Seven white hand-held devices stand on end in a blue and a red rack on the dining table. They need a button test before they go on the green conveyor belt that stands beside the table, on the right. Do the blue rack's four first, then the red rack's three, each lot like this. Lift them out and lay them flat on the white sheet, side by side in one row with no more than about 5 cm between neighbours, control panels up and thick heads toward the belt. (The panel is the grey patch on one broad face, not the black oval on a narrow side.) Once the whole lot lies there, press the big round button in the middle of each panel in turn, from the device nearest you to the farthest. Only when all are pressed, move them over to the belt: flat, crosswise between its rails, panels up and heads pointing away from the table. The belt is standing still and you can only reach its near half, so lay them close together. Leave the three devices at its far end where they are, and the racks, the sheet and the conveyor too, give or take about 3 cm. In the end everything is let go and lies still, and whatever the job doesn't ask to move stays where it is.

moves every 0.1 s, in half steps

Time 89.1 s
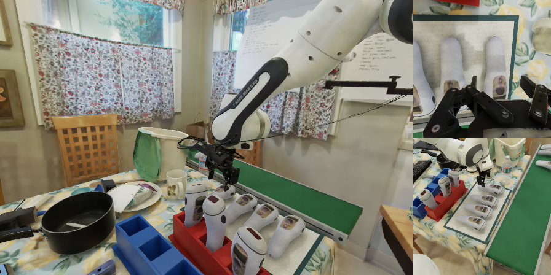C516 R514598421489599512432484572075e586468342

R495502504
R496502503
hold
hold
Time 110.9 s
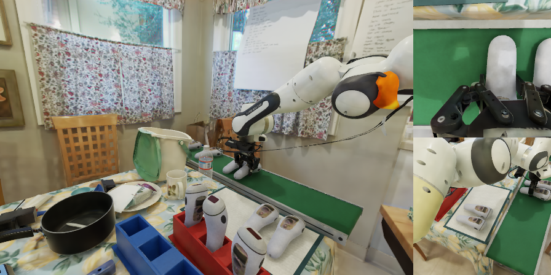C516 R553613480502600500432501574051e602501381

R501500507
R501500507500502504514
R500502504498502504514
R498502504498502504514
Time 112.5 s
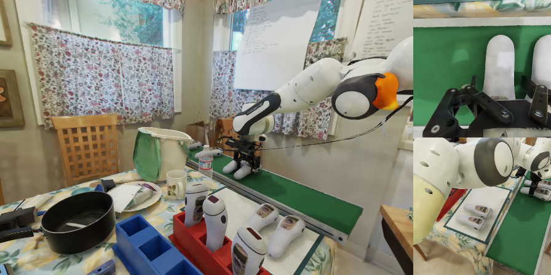C516 R553613482500600500433500574076e603501382

R505460491
R507452490
R508432484
R508418475
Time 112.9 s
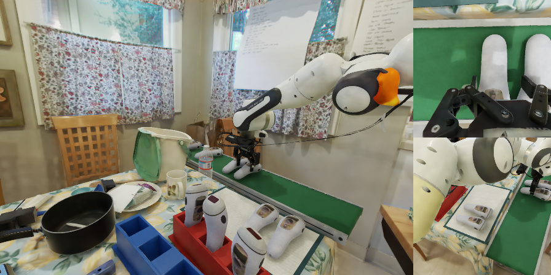C516 R552607483499600501434498575076e602498382

R507424443
R510438412
R509460362496496495500
R509476327498496495500
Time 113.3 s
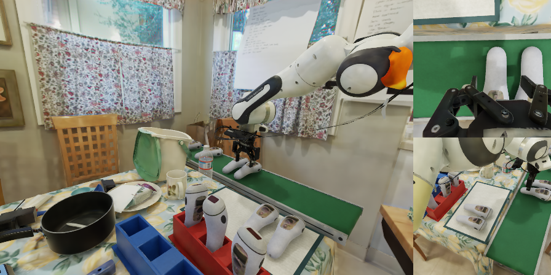C516 R549600475498600500433499574076e599486376

R512484299498496495500
R516484283
R522482279
R527478279499500497500
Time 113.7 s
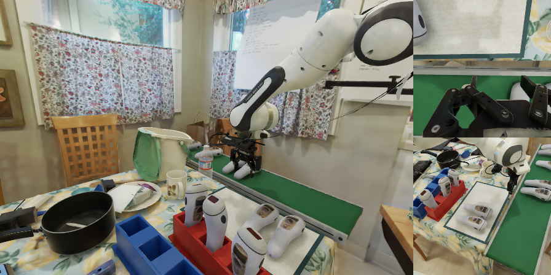C516 R544602447500600500430500572076e594472361

R530476283
R530474288500502500500
R529474289
R527474293
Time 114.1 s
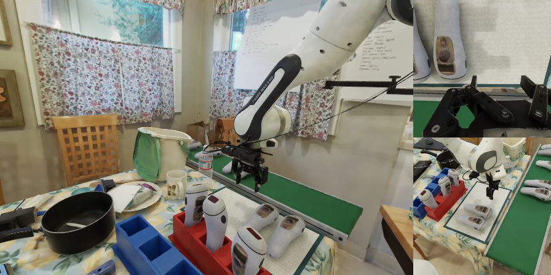C516 R542601418501600500429501571076e593460346

R525476305502502501500
R524478321
R525480362
R527480397
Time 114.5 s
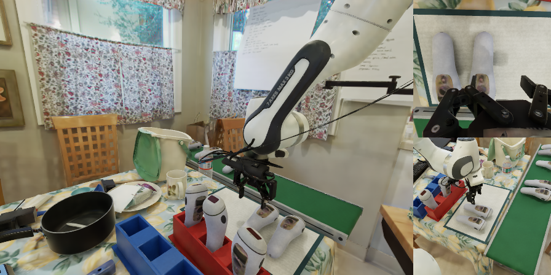C516 R541601394501600500428500570076e595453334

R530486443
R529492470
R527492487
R525492491
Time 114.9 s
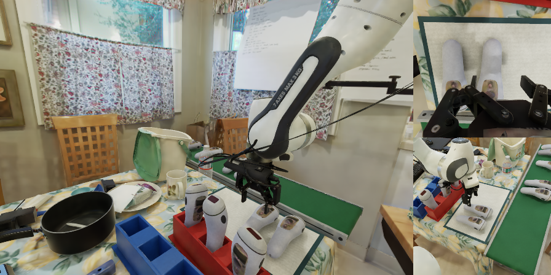C516 R542601390501600500429500570076e596451332

R521490491
R521490491
R519488490
R519488490
R516488490
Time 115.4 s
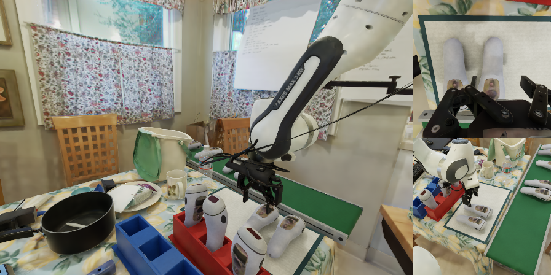C516 R544601390501600501429500571076e596450332

R512490490
R506492492
R500496496
hold
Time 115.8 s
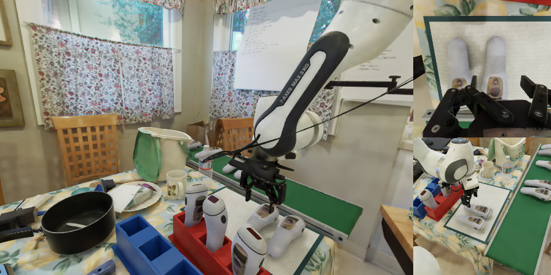C516 R545599388500600500430500571076e598448332

R497504501
R498504504
R500504504
R500504504
R500504504
R500504504
R500504504
R500504504
R500504504
R500504504
R498504504
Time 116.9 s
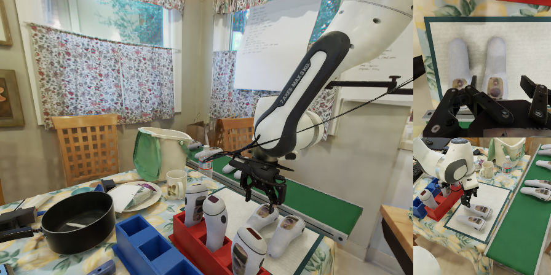C516 R545599388500600500430500571076e598448331

R498502504
R496502503
R496500503
R496500503
hold
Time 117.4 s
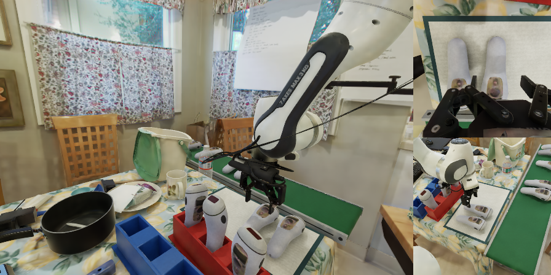C516 R545600389500600501430500571076e598449331

hold
hold
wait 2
R500514500
R499528502
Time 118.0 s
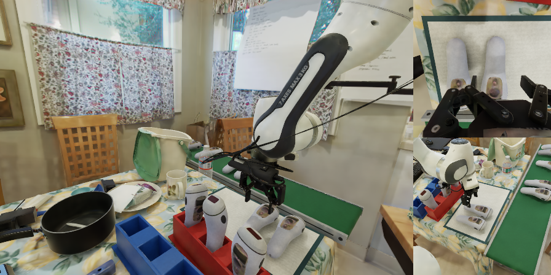C516 R545600389500600501430500572076e597450331

R499552502
R496574503
R495586502
R495588504
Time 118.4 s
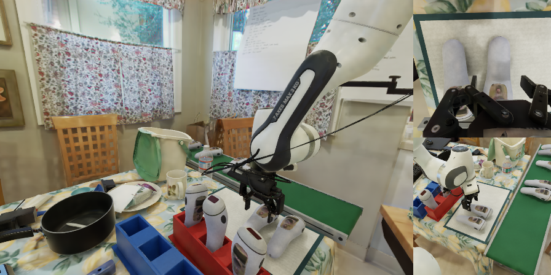C516 R545609388501600501431500573076e593455332

R495572506
R494554508
R490530506496496503500
R489514503495496504500
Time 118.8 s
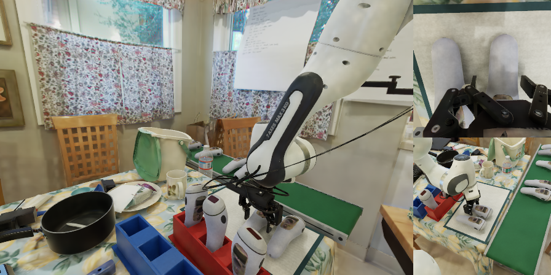C516 R545617389502600502431500573076e589461334

R490504502495496504500
R492500498495496504500
R495498497495496504460
R496500495495494504460
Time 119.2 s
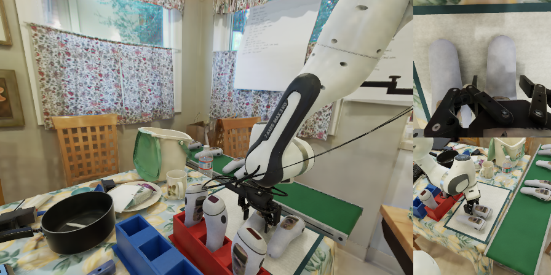C516 R545618389501600501431500572068e588462335

R498498499496496503460
R500496500499498502460
R498494499499498502460
R499494497499498502460
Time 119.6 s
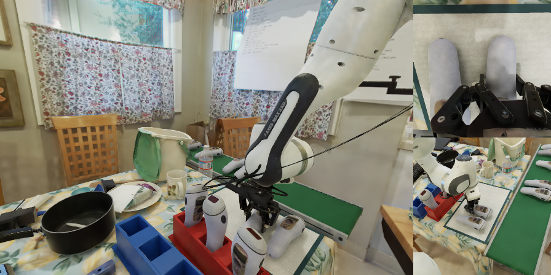C516 R545618389501600500430501572051e589462337

R499494497500498500460
R499494497500498500460
R499494497
R499494497
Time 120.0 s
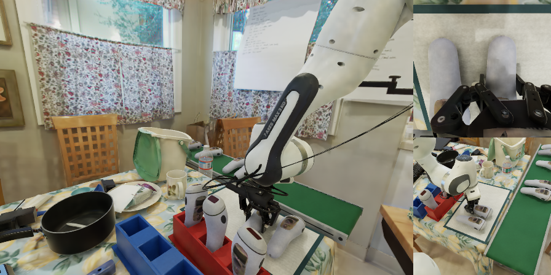C516 R544618389501600500430501571051e589462337

R499494497
R501494498
R500484500
R502474501
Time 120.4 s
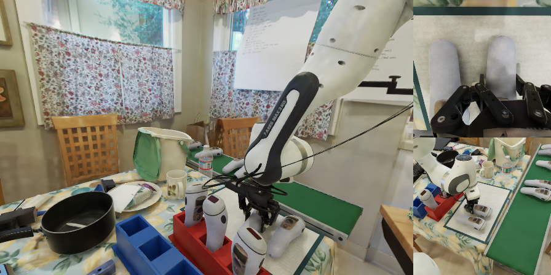C516 R544617389500600500429500571051e589461337

R508442515
R517414529
R535402563499502497490
R548398590
